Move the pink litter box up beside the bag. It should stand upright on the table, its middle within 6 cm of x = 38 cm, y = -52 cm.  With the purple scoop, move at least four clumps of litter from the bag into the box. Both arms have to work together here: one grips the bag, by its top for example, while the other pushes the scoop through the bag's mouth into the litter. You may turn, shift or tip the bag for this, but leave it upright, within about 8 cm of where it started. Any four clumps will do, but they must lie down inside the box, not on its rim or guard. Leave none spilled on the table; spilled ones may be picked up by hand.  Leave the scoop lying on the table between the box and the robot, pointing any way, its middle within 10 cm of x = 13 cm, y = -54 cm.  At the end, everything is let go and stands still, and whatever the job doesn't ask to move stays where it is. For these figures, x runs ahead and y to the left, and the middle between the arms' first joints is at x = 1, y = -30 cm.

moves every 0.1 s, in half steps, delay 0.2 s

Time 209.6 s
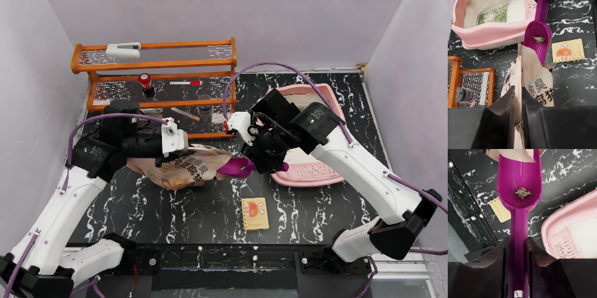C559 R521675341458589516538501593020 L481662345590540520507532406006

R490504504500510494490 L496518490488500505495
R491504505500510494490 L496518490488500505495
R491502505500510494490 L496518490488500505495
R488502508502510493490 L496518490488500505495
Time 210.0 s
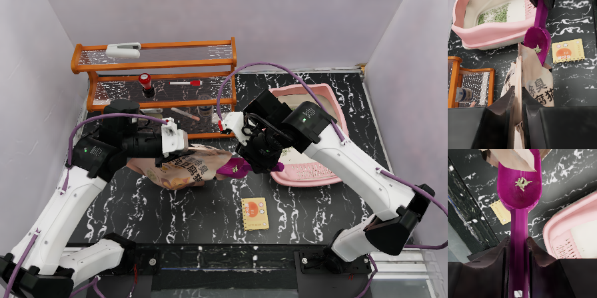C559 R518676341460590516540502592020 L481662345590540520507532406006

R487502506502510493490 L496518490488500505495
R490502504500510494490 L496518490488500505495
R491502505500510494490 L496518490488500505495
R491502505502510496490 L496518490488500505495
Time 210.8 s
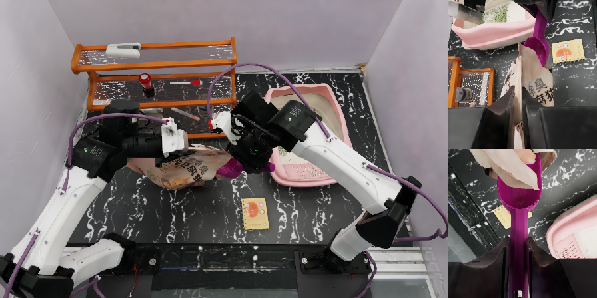C559 R513677342463591516543502590020 L481662345590540520507532406006

R490506509499514501490 L496518490488500505495
R487508509497516503490 L496518490488500505495
R485510511497516503490 L496518490488500505495
R487510512497516503490 L496518490488500505495
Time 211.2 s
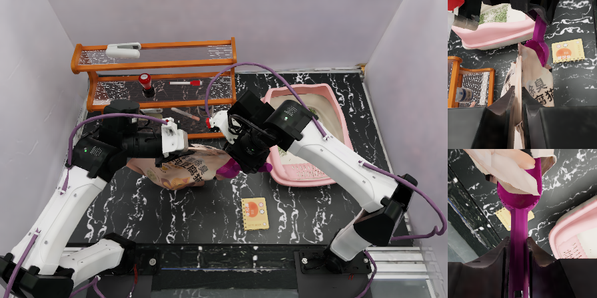C559 R512678342463591516546503589020 L481662345590540520507532406006

R487512512497518503490 L496518490488500505495
R487512512498518504490 L498518489488500505495
R490512509500516503490 L496518490488500505495
R490514507499516501490 L496518490488500505495
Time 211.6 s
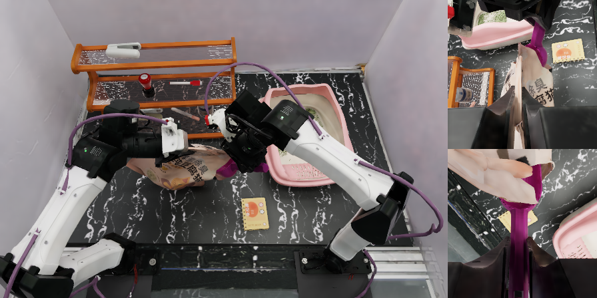C559 R510679343462591517551506586020 L481662345590540520507532406006

R490520504500518500490 L498518489488500505495
R493520504499514499490 L496518490488500505495
R491524502499514499490 L496518490488500505495
R491520502499516499490 L498518489487500504495
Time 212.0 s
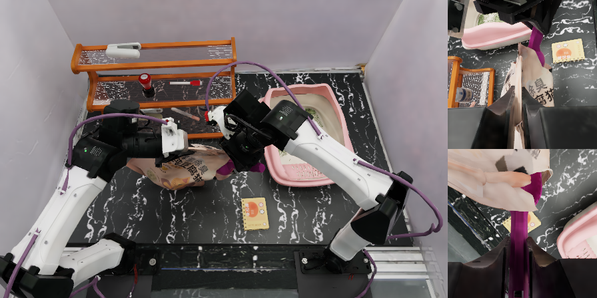C559 R508679344460590518556508583020 L481662345590540520507532406006

R493520504500514497490 L496518490488500505495
R496522504502510496490 L496518490488500505495
R498522504502506496490 L496518490488500505495
R500524506500506494490 L496518490488500505495
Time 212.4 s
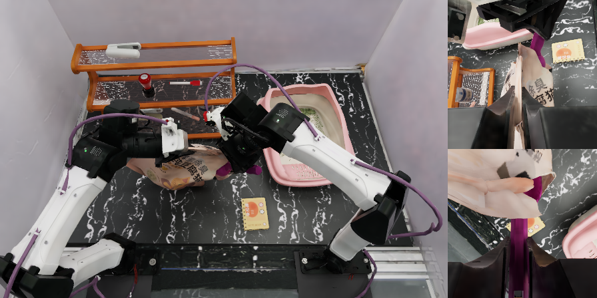C559 R506680344460590519559509580020 L481662345590540520507532406006

R500524506500504494490 L496518490488500505495
R498524507500504494490 L496518490488500505495
R498524507500504494490 L496518490488500505495
R500524506500504494490 L496518490488500505495
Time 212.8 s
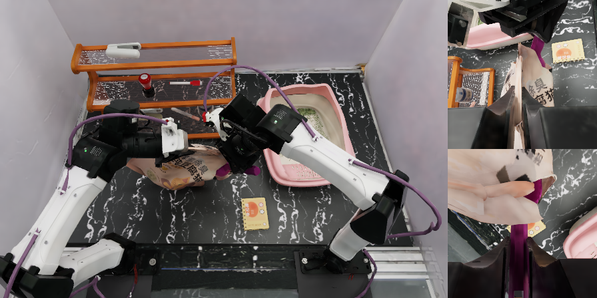C559 R505681344460590519559509580020 L481662345590540520507532406006

R500524506500504494490 L496518490488500505495
R500524506500504494490 L498518489488500505495
R500524506500504494490 L496518490488500505495
R500524506500504494490 L496518490488500505495
R500500500500500500490 L498518489488500505495
R500500500 L498518489488500505495
L496518490488500505495
L498518489488500505495
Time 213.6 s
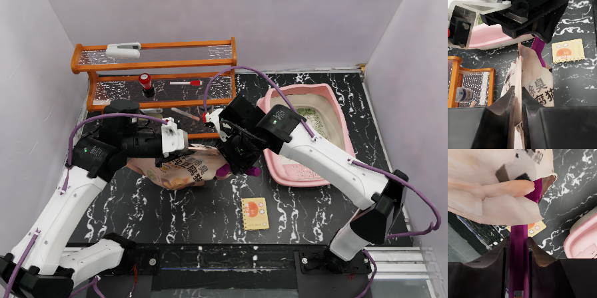C559 R506682344461590519559509580020 L481662345590540520507532406006

R506498500500500497490 L498518489488500505495
R509496498499500496490 L498518489488500505495
R513494499496496496490 L498518489487500504495
R515492502493494493490 L498518489487500504495
R517492504492492491490 L498518489487500504495
R520494504489492491490 L498518489488500505495
R521496505489492491490 L498518489488500505495
R522496507488492492490 L496518490488500505495
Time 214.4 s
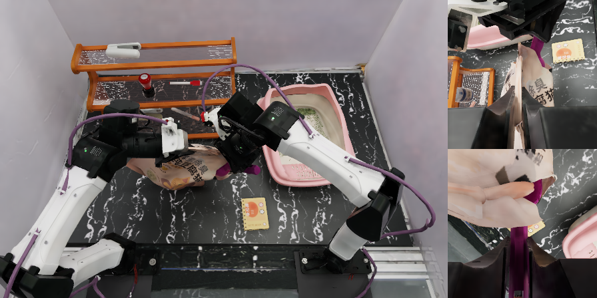C559 R505681344462591517558510581020 L481662345590540520507532406006

R518498505490494492490 L498518489488500505495
R514500504493496495490 L498518489487500504495
R510504499496498496490 L498518489488500505495
R507506499 L498518489488500505495
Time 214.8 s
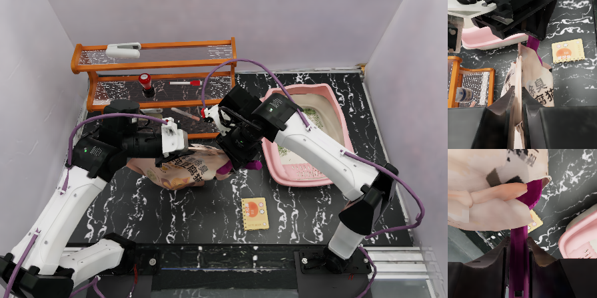C559 R507681346463592513557511582020 L481662345590540520507532406006

R506508497 L496518490488500505495
R504512499 L498518489487500504495
R503514500 L498518489487500504495
R501516499 L498518489488500505495
R500518500 L498518489488500505495
R500522500 L498518489488500505495
R500520500 L498518489488500505495
R500520500 L498518489487500504495
R500520503 L498518489488502505495
R500520503 L498518489488502505495
R500520503 L498518489488500505495
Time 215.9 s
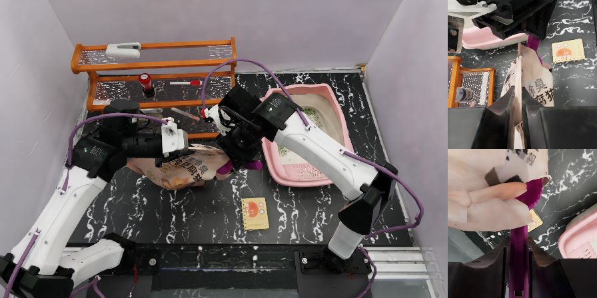C559 R507681346464592512556512582020 L481662345589540520507532406006

R500500500500500500490 L498518489488500505495
R500500500 L498518489488502505495
L498518489488502505495
L498518489488502505495
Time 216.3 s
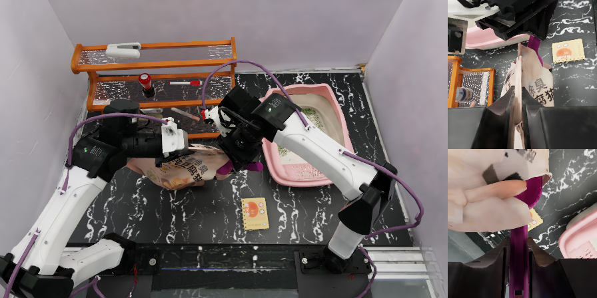C559 R507682346465593511557512582020 L481662345589540520507532406006

L498518489491498505495
R499500501504500504490 L501518489494496508495
R502502496507500510490 L507518480499492511495
R505502493511498515490 L511518474504490513495
R508504488513498520490 L519520467511488515495
R508502488514496525490 L523520469513484518495
R513506485516494529490 L530512465520480517495
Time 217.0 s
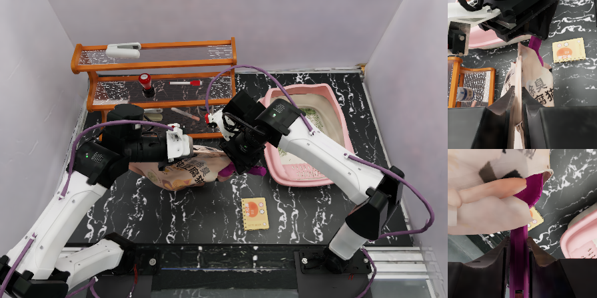C559 R509684344463592512556512582020 L484663343588542523508536407006

R515506487515494532490 L537508466522478515495
R519510485517492536490 L543502464525476513495
R519510485517490536490 L550496466525476510495
R523512487519488536490 L557496467524476505495
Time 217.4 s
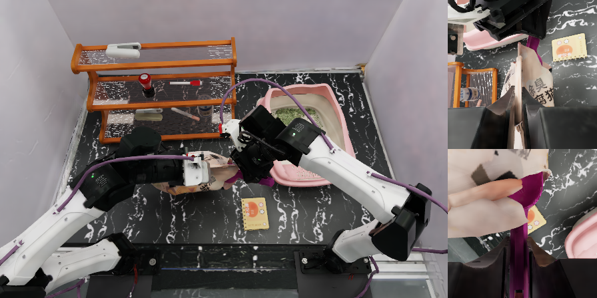C559 R514688339454587516554513583020 L490665334583546530506548412006

R525512488519488536490 L564494469524476503495
R511502498517490528490 L545484487514478495495
R513502499519488526490 L547486490513478494495
R513502499522486524490 L549488488510480493495
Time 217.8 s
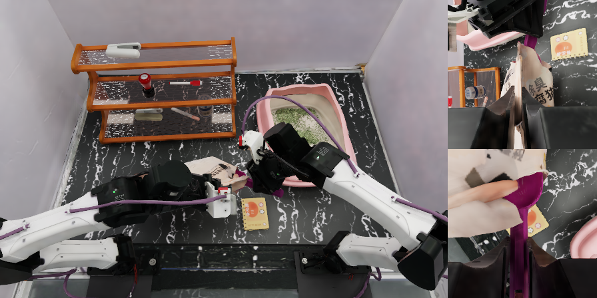C559 R520694336441579519550516585020 L499670325576552540501560420006

R513504496519488521490 L544490489507484493495
R514498495520488519490 L545490487507488496495
R508494500519488518490 L541488492505488493495
R510502499516488518490 L539492492503488494495
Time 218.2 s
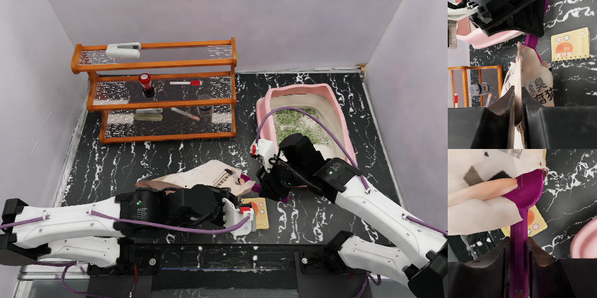C559 R524698334434572522546515588020 L505674322570553548501566425006

R506496497512490513490 L530486497500490492495
R501492499512490513490 L527486497499492493495
R500490500511490512490 L526484498498492491495
R504494499509492510490 L527486497496494493495
